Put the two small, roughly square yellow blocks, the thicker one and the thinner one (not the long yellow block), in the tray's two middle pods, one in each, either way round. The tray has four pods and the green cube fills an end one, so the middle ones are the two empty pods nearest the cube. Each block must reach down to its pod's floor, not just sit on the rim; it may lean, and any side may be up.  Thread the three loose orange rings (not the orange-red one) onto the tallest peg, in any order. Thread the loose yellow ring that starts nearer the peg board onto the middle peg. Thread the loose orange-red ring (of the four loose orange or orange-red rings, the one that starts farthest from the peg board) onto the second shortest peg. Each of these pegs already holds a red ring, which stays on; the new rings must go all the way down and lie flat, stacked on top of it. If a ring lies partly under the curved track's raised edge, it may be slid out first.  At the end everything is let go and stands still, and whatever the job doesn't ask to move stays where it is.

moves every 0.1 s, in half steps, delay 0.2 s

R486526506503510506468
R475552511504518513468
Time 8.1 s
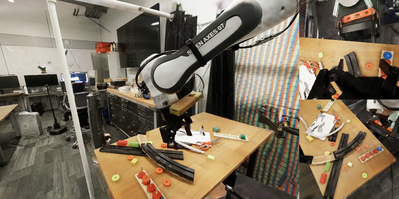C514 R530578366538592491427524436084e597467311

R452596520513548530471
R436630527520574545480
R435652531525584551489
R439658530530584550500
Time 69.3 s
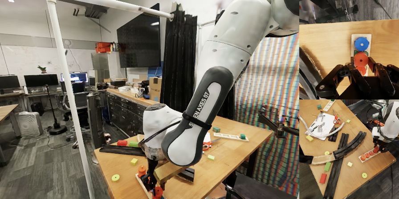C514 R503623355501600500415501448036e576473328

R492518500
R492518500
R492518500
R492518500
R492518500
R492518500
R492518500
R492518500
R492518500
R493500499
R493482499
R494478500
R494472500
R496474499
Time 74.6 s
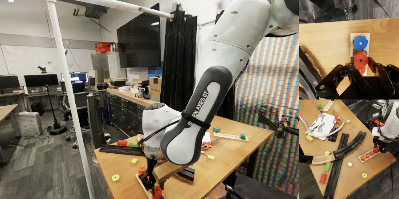C514 R502623355501600500414501448036e576473328

hold
hold
hold
R496500499
R496500499
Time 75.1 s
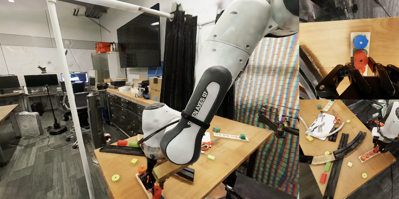C514 R502623356501600500414501448036e576473328

R496502499
R496502499
hold
R499502499
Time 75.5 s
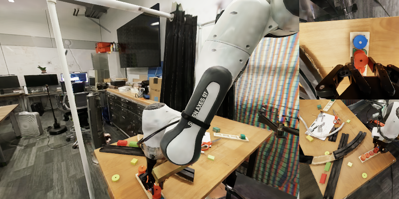C514 R501623356500600500414500449036e576473328

R500502500
R500504500
R500504500
R500504500
R500506500
R500506500
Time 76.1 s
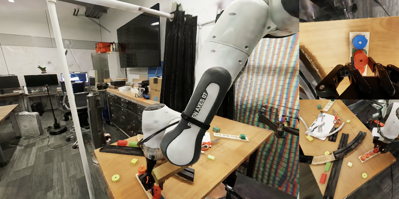C514 R501623356500600500414500449036e575473328

R500504500
hold
hold
hold
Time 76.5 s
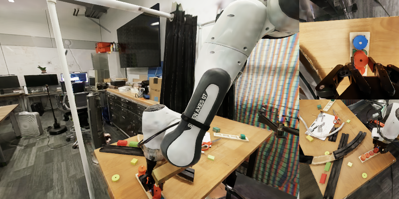C514 R501624356500600500414500449036e575474329

hold
R500504500
R500508500
R500510500
R500510500
R500508500
R500504500
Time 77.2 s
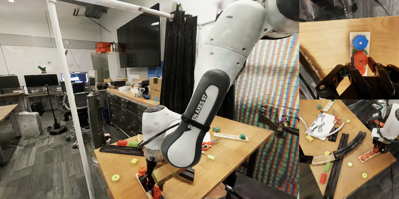C514 R501625356500600500414500449036e574474329

hold
hold
hold
R500500500500500500516
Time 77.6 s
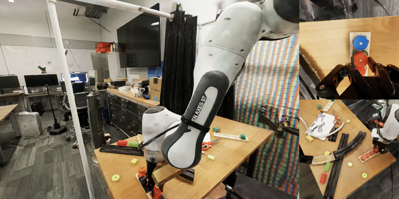C514 R501626356500600500414500449036e574474330

R500500500500500500516
R500470500500500500516
R499440501500500500516
R476412513500500500508
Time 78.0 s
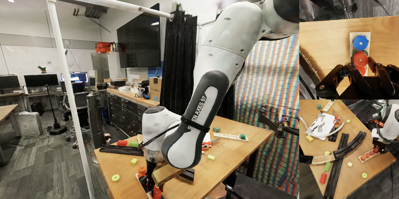C514 R501626356500600500414500449040e574474329

R460392523
R421410545
R390438559497494497500
R364472570494494494500
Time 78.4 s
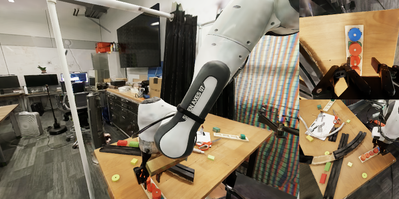C514 R495616359498600502413500450052e576473327

R350500579493494493500
R343520583493494493500
R339532584493496493500
R367554568493498493500
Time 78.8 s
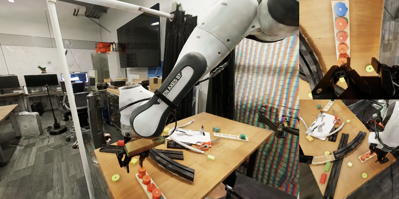C514 R476608369497600503414499450052e570477332

R395572551493498493500
R436570530494498494500
R465558515497498494500
R484532507497498494500
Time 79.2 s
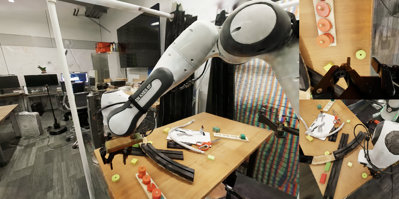C514 R458615379498600501414499449052e557489343

R492508503
R494494500
R499490501
R501490499
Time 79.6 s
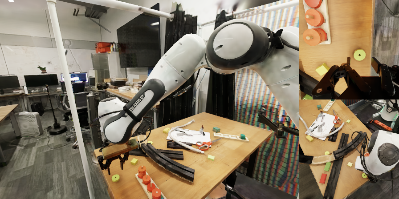C514 R454622381499600500414499448052e552495346

R504494499
R503496497
R503498497
hold
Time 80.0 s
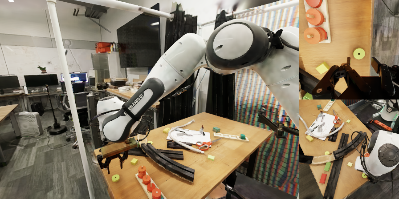C514 R454621381500600500414500448052e552495346

hold
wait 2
R501500499500534500500
R499502499500568500500
R499502499500602500500
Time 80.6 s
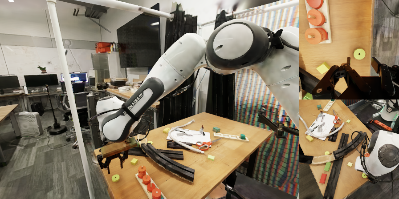C514 R454621381501600500414501450052e551495346

R497502497500620500500
R497518497500606500500
R497536497500586500500
R497550500499554501500
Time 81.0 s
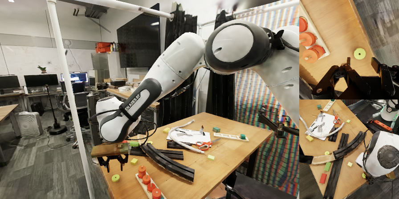C514 R454622381501600500400501494052e550496343

R496560501500532503500
R490554504500516506500
R489544506500510506500
R486528506500508506500
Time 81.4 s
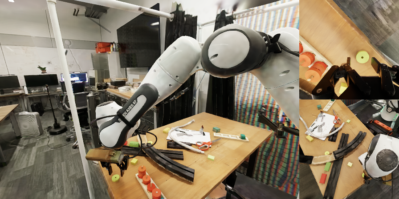C514 R456627380503600500402503520052e547498342

R486514506501508507500
R487508504501506507500
R487506504501506507500
R489506503500506506500
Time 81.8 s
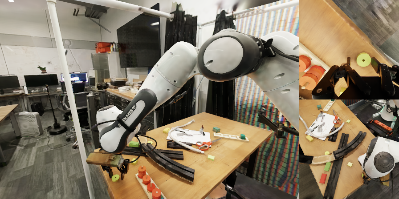C514 R456631380503600500402503521052e545500343

R489506503501506504500
R492506503501504504500
R493504501
R497502500
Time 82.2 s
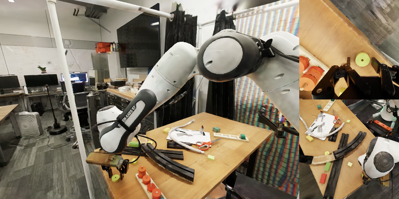C514 R455631381502600500403501523052e545500343

hold
hold
hold
R501498499500500500460
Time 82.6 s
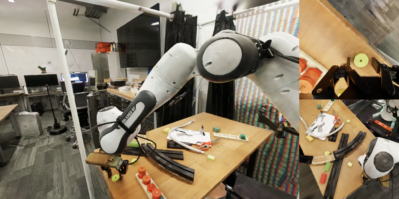C514 R454632381500600500403500524052e545501343

R501498499500500500460
R501498499500500500460
R501498499500500500460
R501500499500500500464
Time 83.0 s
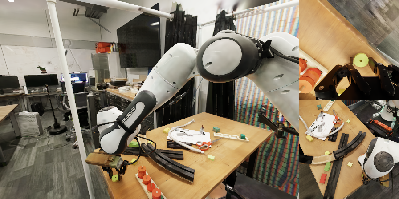C514 R454632381500600500403500524038e545501343

R501500499500500500464
R501500499500500500464
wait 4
R501468499
R503438500
R513394496
R527360490
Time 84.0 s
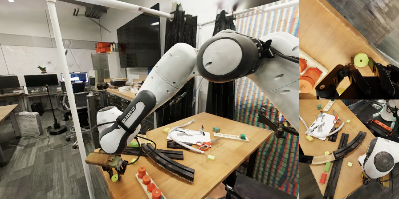C514 R453631381500600500403500524035e546500342

R575372470497476494490
R619398452497454494490
R666440434496422493490
R695470427497400494490
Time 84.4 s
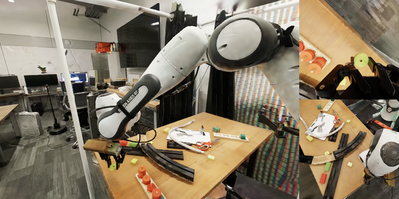C514 R454615381498600502402498520035e552492339

R704490427497392497490
R702498428500394500490
R667520441500422500490
R630540452501446501490
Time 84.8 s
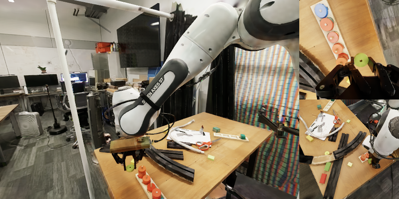C514 R477612372501600499403500476035e566479334

R581544470501468501490
R545542483501480501490
R521524496501488501490
R507510504501490501490
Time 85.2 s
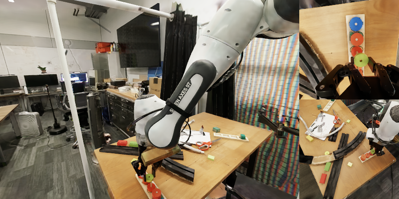C514 R495618365501600499412500453035e574474329

R503504508501490501490
R501502510503490500490
R503502508503490500490
R501502507501490499490
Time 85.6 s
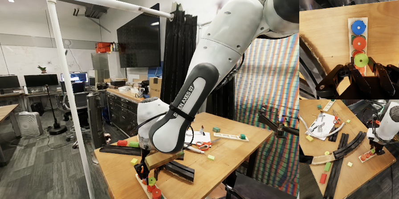C514 R497620364500600499412500452035e574474329

R503502506500492500490
hold
hold
hold
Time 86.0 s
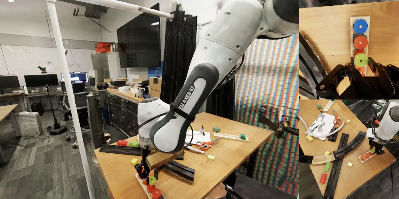C514 R497620365500600500414500449035e574474330

hold
hold
hold
hold
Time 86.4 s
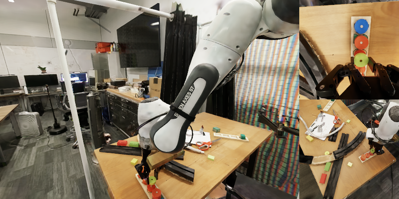C514 R497620365500600500415500448035e574474330

hold
R497500500
R494502500
R494502500
R493504501
R493504501
R493504501
R493504501
R493502501
R493502501
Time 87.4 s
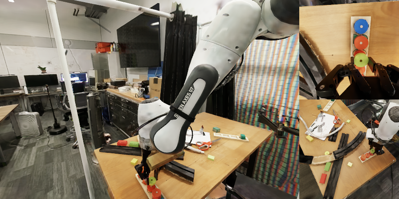C514 R497620365500600500415500448035e574474330

R493500501
R493500501
R494500503
hold
hold
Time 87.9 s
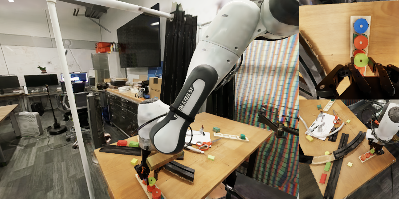C514 R496621365500600500415500448035e574475331

hold
hold
hold
hold
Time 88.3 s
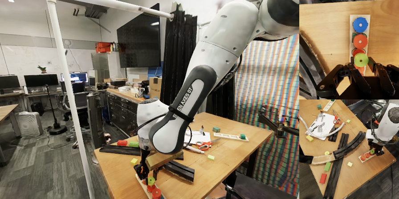C514 R496621365500600500415499448035e573475331

R503498497
R503498497
R503500497
R504500499
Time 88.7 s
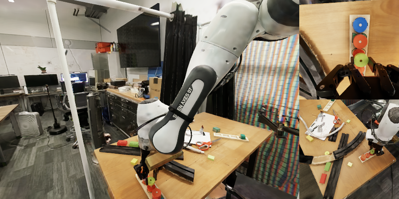C514 R496621365500600500415500448035e573475331

R504500499
R504502499
R504502499
R504504499
R504506499
R504506499
R504508499
R503508497
R501506499
R501504499
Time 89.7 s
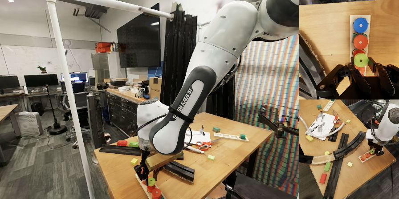C514 R496621365500600500415500448035e573475331

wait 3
R499510499
R499518499
R497522500
R496524501
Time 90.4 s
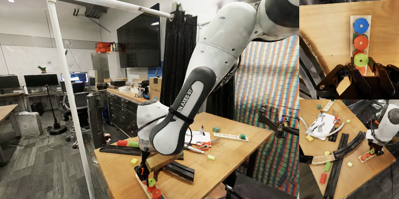C514 R497622365501600500415500448035e572475332

R494520503
R493516501
R493510501
R492506503
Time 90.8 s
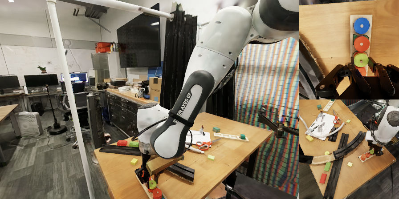C514 R497625364502600499415501448035e571476333

R492502503
R492502503
R492502503
R492502503
R493502501
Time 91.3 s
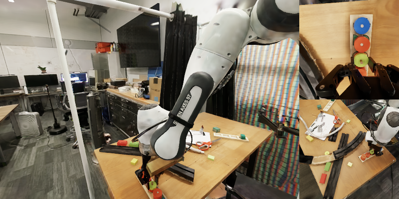C514 R497626364501600499415501448035e570477333

R496502501
hold
hold
hold
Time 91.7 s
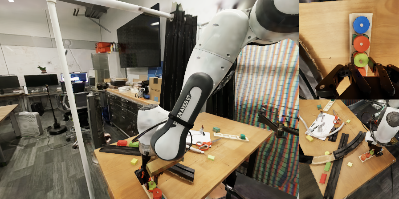C514 R496626365500600500415500448035e570477333

hold
hold
R499498501500500500514
R500498500500500500511
R499470501500500500511
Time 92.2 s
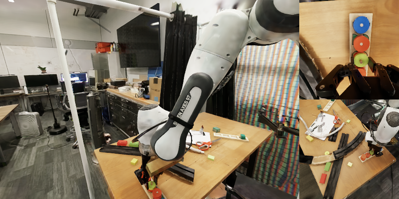C514 R496626365500600500415500448035e570477333

R499444501500500500505
R490414518500506500500
R486390534500512497500
R469404571497542497500
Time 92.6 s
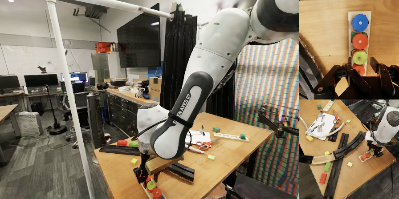C514 R495624366499600501414499449046e571476333

R455430602496570496500
R443464627494600497500
R433490637492616497500
R423512638492616497500
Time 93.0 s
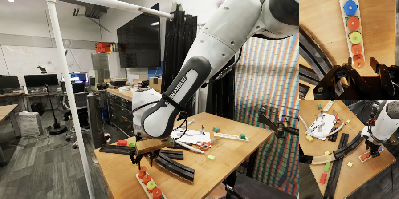C514 R489610377498600503405499470046e573475332

R416524634490610496500
R425544603490582496500
R436560578490554496500
R456560541492530497500
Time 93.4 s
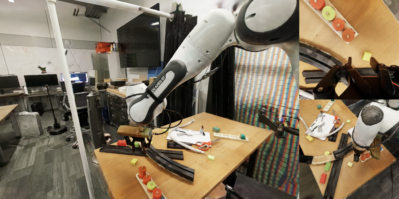C514 R480610399499600504404497526046e566482340

R473550515492516497500
R483528500492508497500
R489508494493504499500
R492496494493502499500
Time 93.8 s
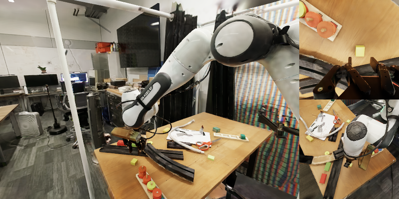C514 R475619408500600503409499542046e557491347

R496492493493502499500
R497492492493502499500
R499494490493502499500
R500496492493502499500
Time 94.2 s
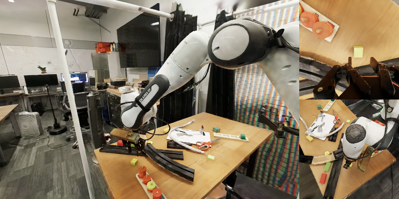C514 R473620408500600503409499542046e556492348

R501498493
hold
hold
hold
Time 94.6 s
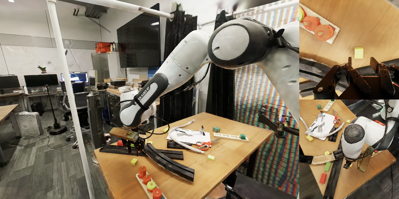C514 R473619407501600500410500545046e556492348

hold
hold
hold
hold
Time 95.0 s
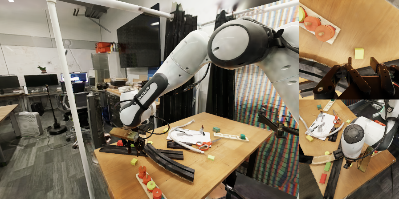C514 R473619407501600500410501544046e556492348

R500522503
R500544503
R499558501
R496562504
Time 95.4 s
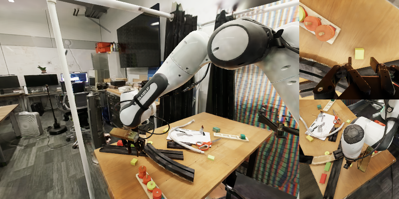C514 R474620407501600499410501543046e556493348

R490552507
R489538508504500504500
R489522508504500504500
R489508508506500506500
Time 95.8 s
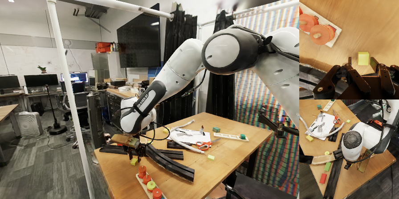C514 R475629406503600498410503543046e553496350

R491502508506500506500
R491500508504500504500
R493500507504500504500
R493500504504500504500
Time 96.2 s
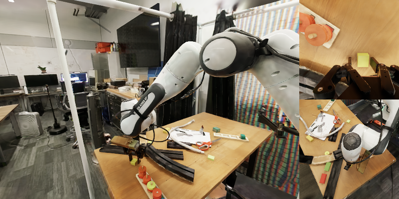C514 R474630406502600498410503544046e553498351

R496502504
hold
hold
R503502497
